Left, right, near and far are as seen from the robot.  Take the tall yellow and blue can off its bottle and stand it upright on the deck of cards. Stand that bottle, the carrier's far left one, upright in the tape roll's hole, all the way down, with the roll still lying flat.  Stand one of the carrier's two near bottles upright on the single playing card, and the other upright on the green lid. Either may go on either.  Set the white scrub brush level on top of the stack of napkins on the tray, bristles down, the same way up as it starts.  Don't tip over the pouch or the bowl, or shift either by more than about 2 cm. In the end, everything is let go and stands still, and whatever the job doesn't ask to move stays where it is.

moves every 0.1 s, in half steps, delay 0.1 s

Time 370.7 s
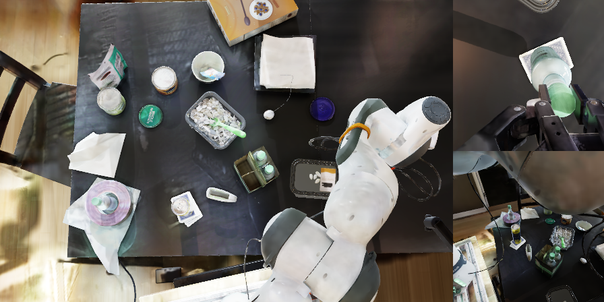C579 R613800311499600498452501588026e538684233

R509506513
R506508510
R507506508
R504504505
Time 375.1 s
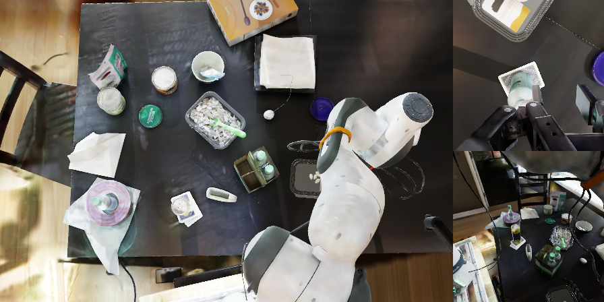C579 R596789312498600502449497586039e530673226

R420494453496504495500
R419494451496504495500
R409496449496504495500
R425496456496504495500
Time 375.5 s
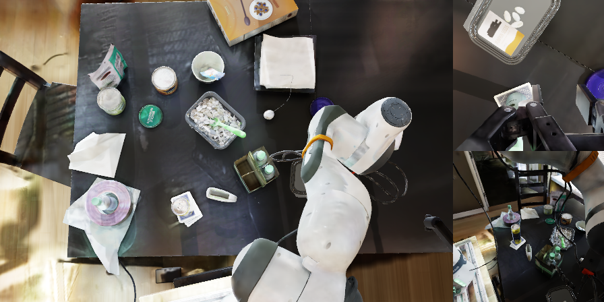C579 R583789309497600501449498586039e524668221

R421494457498504494500
R417494455498506494500
R407494453498506494500
R425494459498504494500
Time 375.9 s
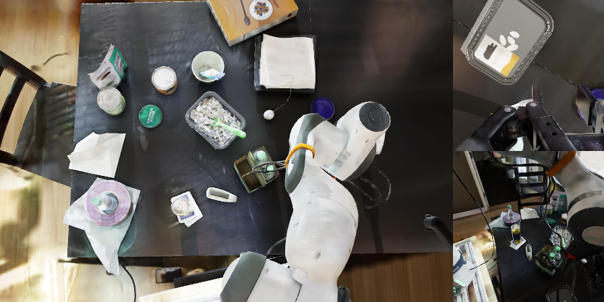C579 R571789306498600501449498586039e520665216

R422494459499504496500
R419494458499504496500
R411496455499504496500
R426496460499504496500
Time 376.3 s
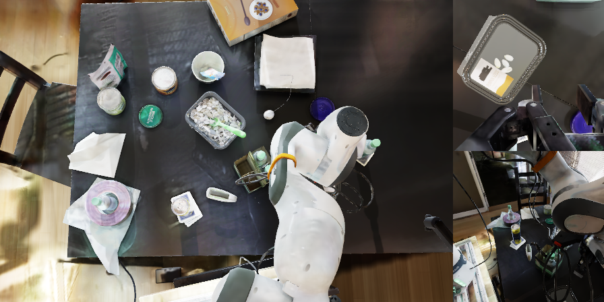C579 R561789303498600501449498586039e517662212

R425496459499504496500
R429496461499506496500
R431496462499506496500
R436496465500504494500
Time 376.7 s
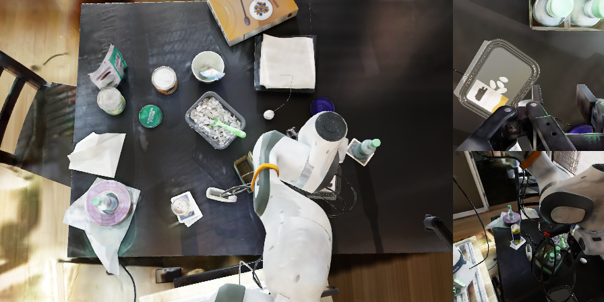C579 R548790300497600500449498586039e514660207

R451496468500504494500
R464502470500504494500
R472508474499504496500
R476510476498504494500
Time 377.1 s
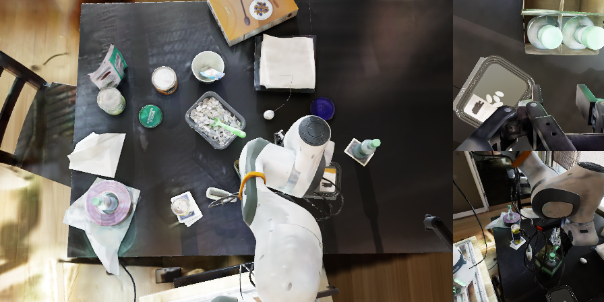C579 R540790298497600501449498586039e512658204

R479510479498504494500
R482510482499504496500
R484510482500504494500
R484510482500504494500
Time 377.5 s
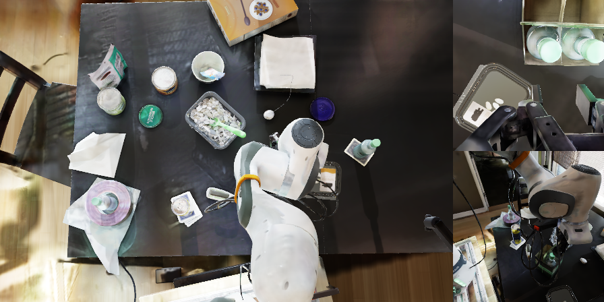C579 R537792297498600500449499586039e512658204

R486508483499506496500
R488504484499504496500
R494502487499504496500
R497500487499504496500
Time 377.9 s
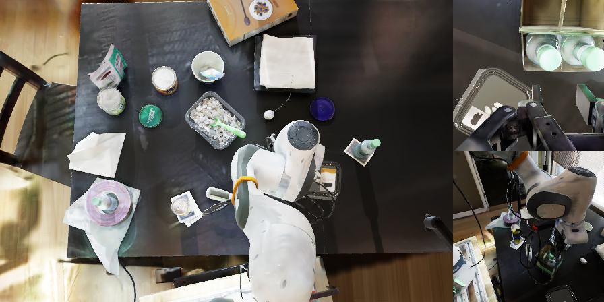C579 R535794296498600500449499586039e512658204

R498500489499504496500
R498500489499504496500
R498500489499504496500
R498498489
R499496490
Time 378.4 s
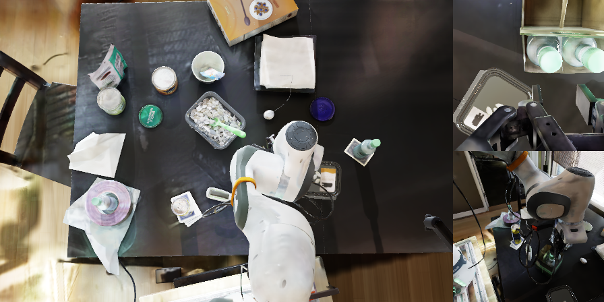C579 R535794296499600500450500587039e511658204

R502494493
R502496496
R503498497
hold
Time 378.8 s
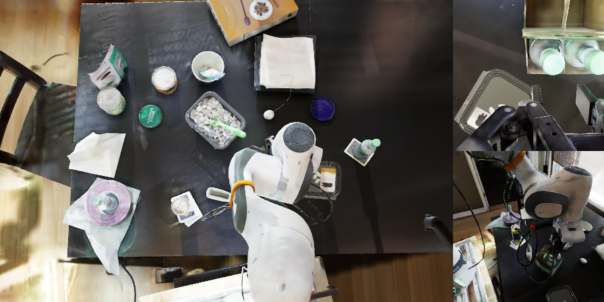C579 R535794295500600500451500587039e511658203

hold
hold
hold
R498524501
R498544501
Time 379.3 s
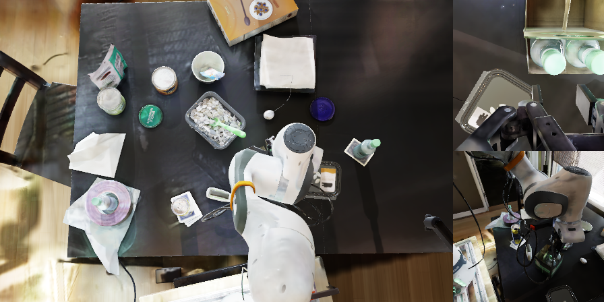C579 R535794294500600500451500587039e511658203

R498552501
R496556501
R491552502
R489546502
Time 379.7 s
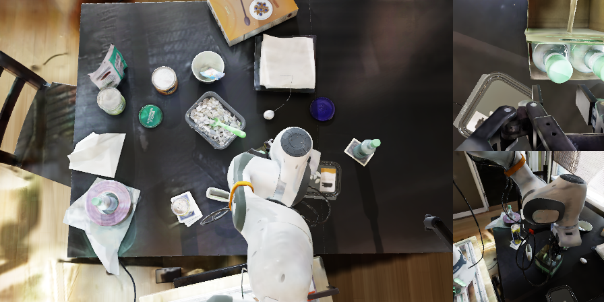C579 R535799293501600500451500587039e511659205

R489534502
R486526502
R482518500500500503500
R480516499
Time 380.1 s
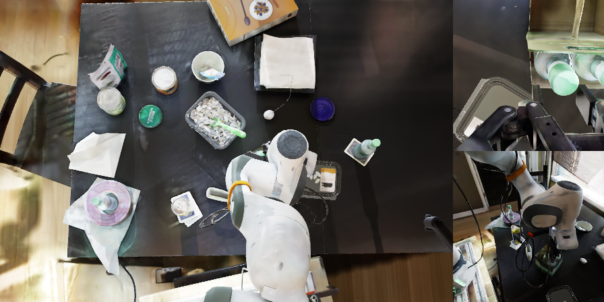C579 R534803293501600500450501586039e511660208

R476514497
R478514495
R479512497
R483510499
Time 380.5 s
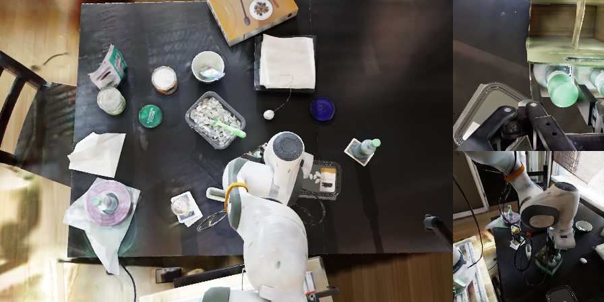C579 R532804292501600500449501586039e511660208

R489506502
R491506502
R493504504
R493504504
R494504502
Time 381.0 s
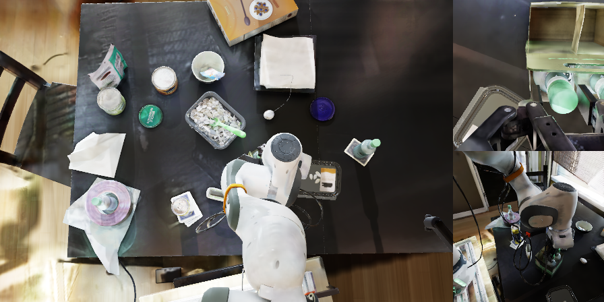C579 R531805291501600500449501586039e511660208

R497504503
R500504503
R501504502
R504504502
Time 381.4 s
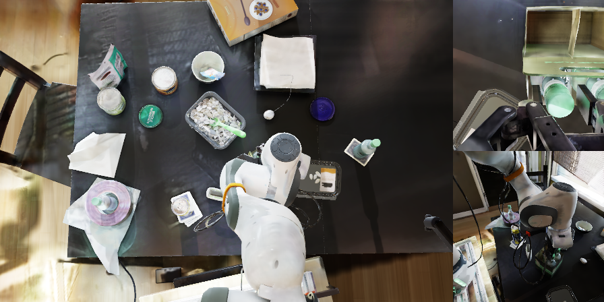C579 R530805291500600500450500587039e511660208

R504502502
hold
hold
hold
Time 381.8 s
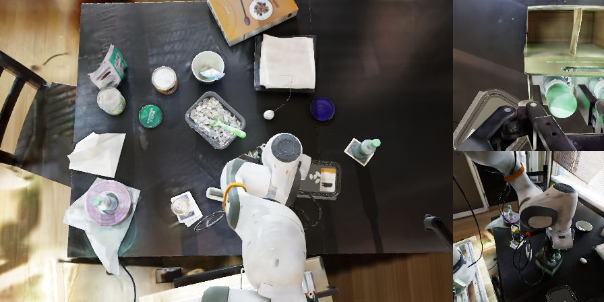C579 R530806291500600500451500587039e511660209

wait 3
R500500503500498500460
R501500502500498500460
R500500500500498500463
R500500500500500500473
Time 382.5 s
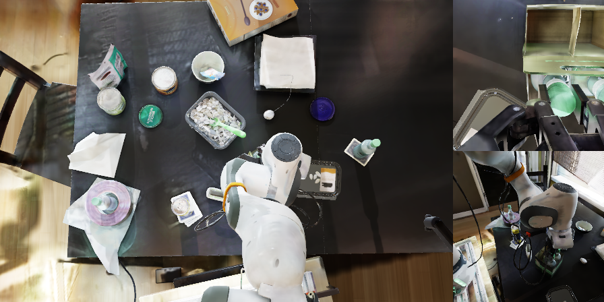C579 R530805292500600500450500587026e511660209

R500500500500500500474
R500500500500500500474
R500474500500500500474
R500448500
R500416500
R499386496
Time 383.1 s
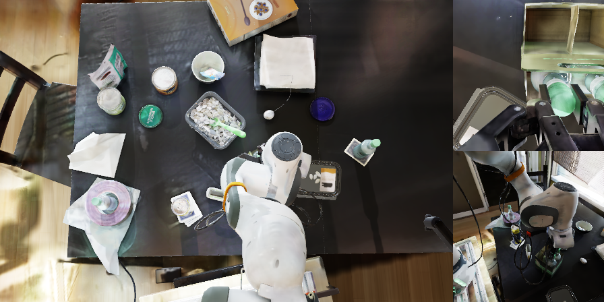C579 R530804293500600500450499586026e511660208

R499368490
R502362487
R504362483
R506364482
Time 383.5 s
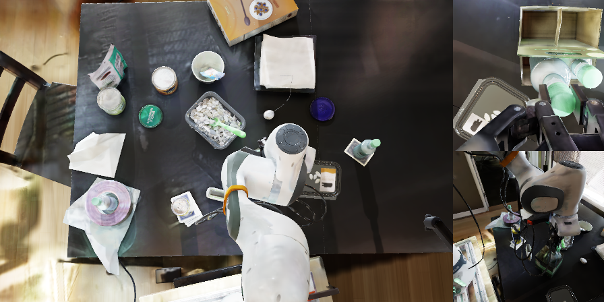C579 R529789294498600501449498586026e510657198

R504354483
R501342486
R479366497498502494490
R455394509498500494490
